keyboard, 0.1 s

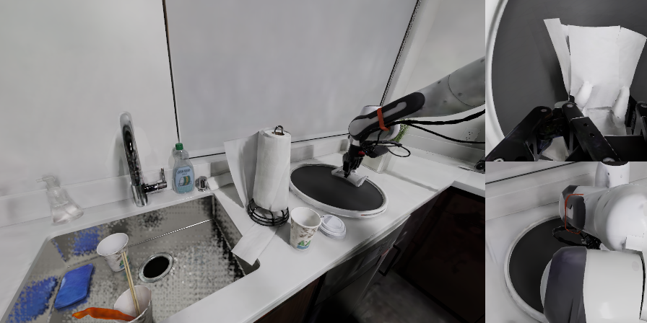R 570 414 791, 0 100 2, -84 1 -54, 42. Camera 473, 2 42 91, 100 -5 0

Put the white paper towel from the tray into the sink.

> r14 s9 x40
